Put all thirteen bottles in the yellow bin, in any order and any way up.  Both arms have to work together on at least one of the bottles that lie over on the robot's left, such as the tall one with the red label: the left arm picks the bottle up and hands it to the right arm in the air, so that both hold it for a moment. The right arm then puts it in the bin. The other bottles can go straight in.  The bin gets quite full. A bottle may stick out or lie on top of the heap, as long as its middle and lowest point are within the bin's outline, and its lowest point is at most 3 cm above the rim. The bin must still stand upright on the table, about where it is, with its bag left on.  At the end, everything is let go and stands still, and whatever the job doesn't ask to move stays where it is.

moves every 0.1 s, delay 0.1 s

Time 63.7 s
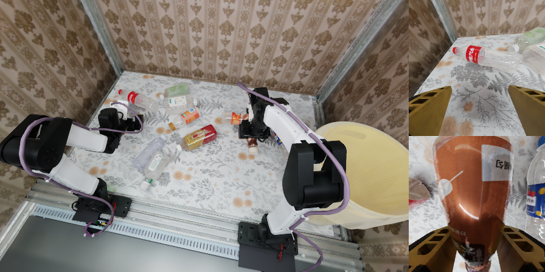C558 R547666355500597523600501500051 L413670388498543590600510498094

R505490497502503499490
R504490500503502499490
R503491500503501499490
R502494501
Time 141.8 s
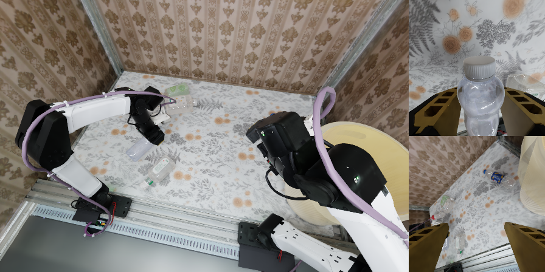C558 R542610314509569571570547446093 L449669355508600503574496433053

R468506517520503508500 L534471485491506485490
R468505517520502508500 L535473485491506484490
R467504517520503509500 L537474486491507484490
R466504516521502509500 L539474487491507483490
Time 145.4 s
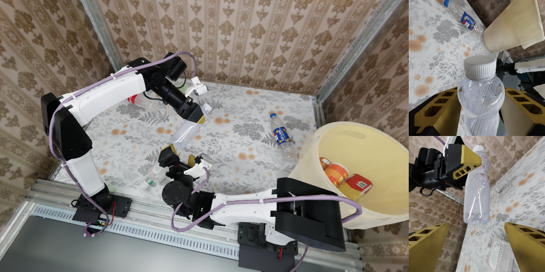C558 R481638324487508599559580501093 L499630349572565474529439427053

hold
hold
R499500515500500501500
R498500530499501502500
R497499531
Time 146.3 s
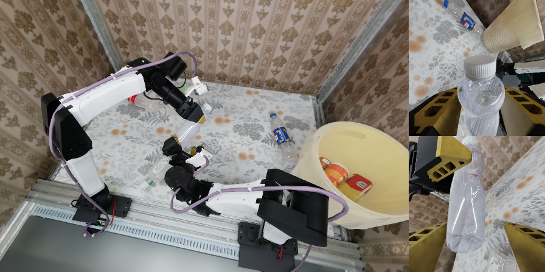C558 R482642336492510599561579497093 L499630349572564474529438427053

R487487510501495505500
R489487506502496505500
R491488505501497504500
R492489505501497504500
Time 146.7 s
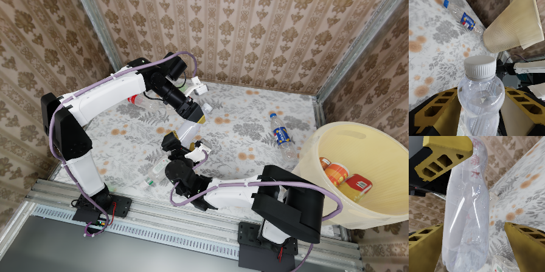C558 R481642339490510599561579498093 L499630349572564474529438427053

R492489505501497504460
R492489505501497504460
R494491505501498503460
R500498503500500500460 L498501499
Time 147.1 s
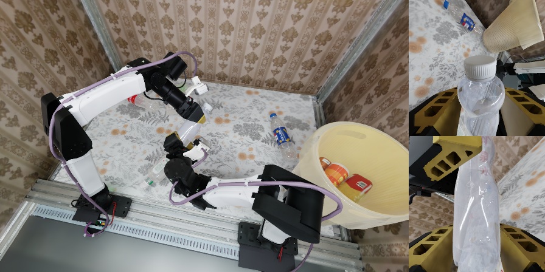C558 R479640339488509599558581500056 L499630350572564474528439426053

R500498503500500500460 L498501499
R500498503500500500460 L498501499
R500498503500500500460 L498501499
R500498502 L499501498
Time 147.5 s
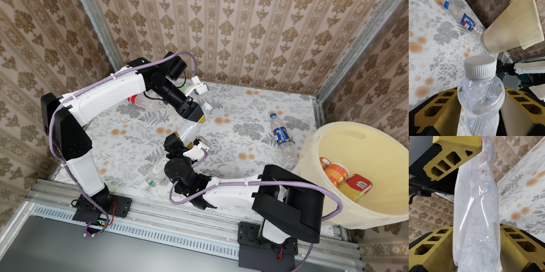C558 R479640340487509599558581500055 L499630350572564475529439426053

R501498502 L499501498
R501498501 L499501498500501501524
R501498501 L499501497500501501524
L500501497500501501521
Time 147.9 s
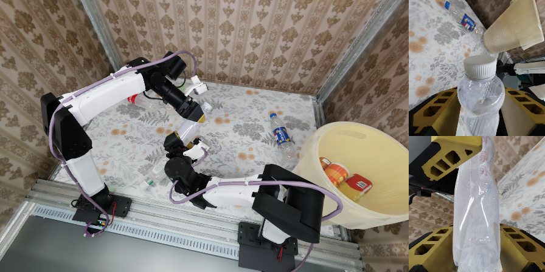C558 R479639340487509599558582500055 L498630350572564475529438427065

R499502496
R498504495
R499504496
R500504497 L489490506
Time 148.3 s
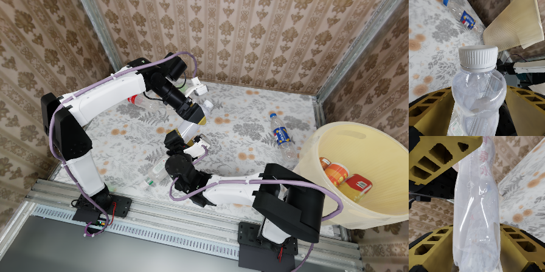C558 R479638342488508599557582500055 L498630349571565473529438427076

R500504497 L479480510
R500503497 L470471513
R500503497 L472475513
R506501485 L471479509
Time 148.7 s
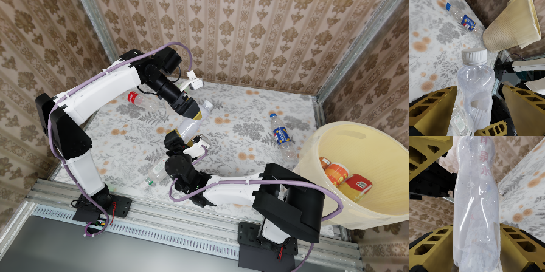C558 R479638341488508599557582500055 L494624352571566476529440425076

R511499472498501499490 L473481505497502500500
R525491470496502499490 L475485505497501500500
R538479477494505501490 L478492506497499500500
R548477486492508501490 L481501505497498501500
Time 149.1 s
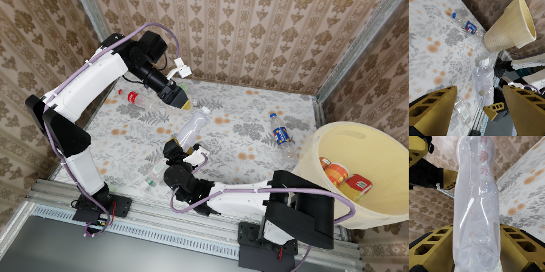C558 R480638333483512598560580501055 L486616354572566479530443424076

R551484489490508498490 L478503506500495502500
R551491491488508495490 L474504509504492502500
R550491493487507494490 L469505510507490503500
R549486494487507495490 L468504513511488504500
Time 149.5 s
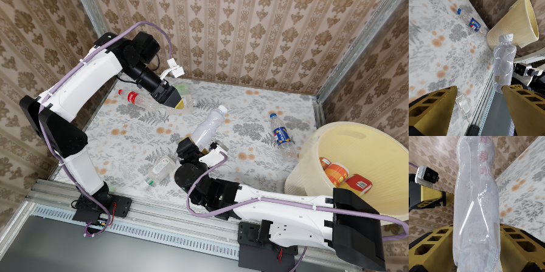C558 R493631328488520597560579491055 L479618355571568481535443426076

R548483493487506497490 L470504517514487504500
R547484492487505497490 L471506520513486504500
R548485491486505496490 L471508522513485504500
R548485491485505496490 L471508524513484504500
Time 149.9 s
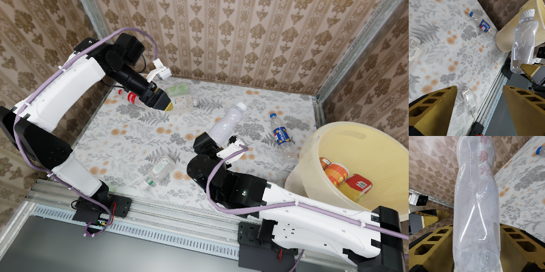C558 R507625327493531595562576480055 L470618356569572495544452424076

R548484490485505496490 L471508523513484504500
R549484488486506497490 L471506524514484504500
R549484486486506497490 L470506524514483504500
R547484486486505497490 L470506524514483504500
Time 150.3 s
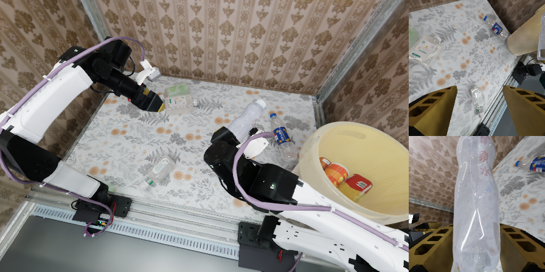C558 R520619325500543590564569467055 L462621359565575510555462426076

R547483485486506497490 L470506524514483504500
R547483484486506497490 L470505525514483504500
R546484483486505496490 L470505525514483504500
R546484483486505496490 L469504525515483504500
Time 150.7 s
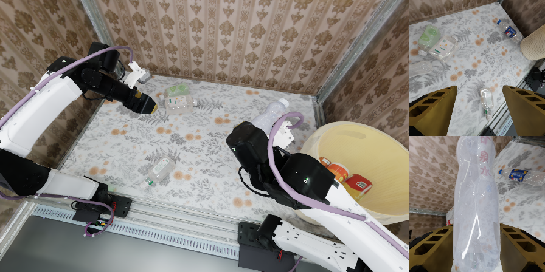C558 R534613323507555583562563453055 L453623361560576526566472430076

R544484482486504496490 L468504525515483503500
R541484482486503496490 L468503525515483503500
R539485481486503495490 L467502526515482503500
R538486481486503495490 L467502526516482504500
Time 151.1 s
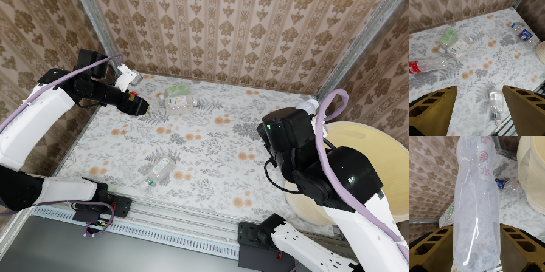C558 R549606319516563576558556441055 L445626364552575541575482437076

R534489483485502495490 L468501525516483504500
R535492484485502496490 L467501525516483503500
R535493484485502496490 L466499525516482503500
R534493484487501497490 L466499525516482503500
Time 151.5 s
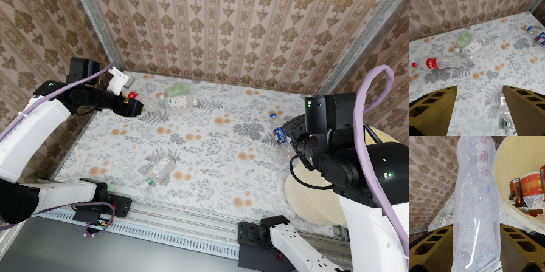C558 R563602314526572564553545428055 L437628367543572554583491445076

R532498484488500498490 L475496522513486502500
R533503485489500499490 L483494519511490501500
R532505486489500499490 L489492516509492500500
R531509488490499500490 L491494513507493500500
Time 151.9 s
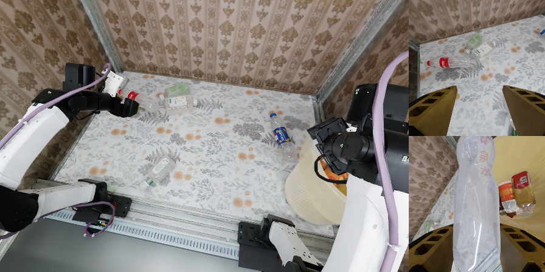C558 R577602308534580550546533417055 L431629370537569563587497452076

R530512489490499500490 L492495511506494500500
R530515489491500501490 L492495511505494499500
R527523489490500502490 L493495509505495499500
R525531488488501503490 L495495507504496499500
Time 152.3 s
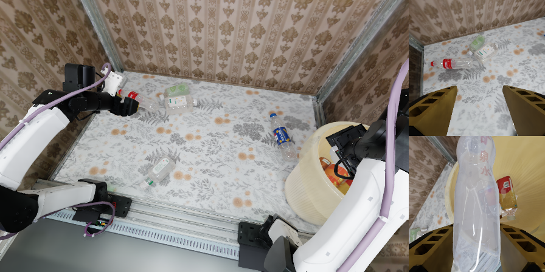C558 R588606304536585539541523412055 L430629371534567566589499454076

R524532490488501502490 L498497504502498500500
R522534492489501500490 L500498502
R521536493489502498490
R520534492489503496490
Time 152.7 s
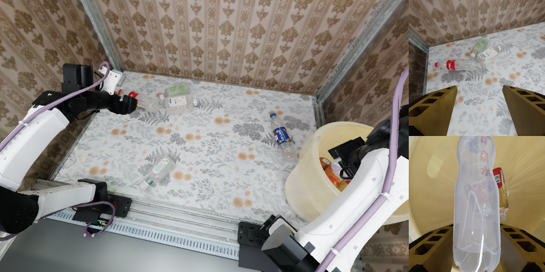C558 R594619300529593524539511408055 L429628373533565568590500457076

R519533490489504493490
R518533490488504491490
R516534490488503490490
R514527494493503490490
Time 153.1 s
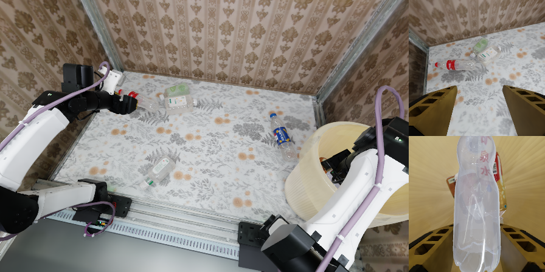C558 R596634296527596508538497408055 L429628373532565569590500457076

R514521497498503490490
R513512499502504491490
R511508500503504492490
R509503500502504494514
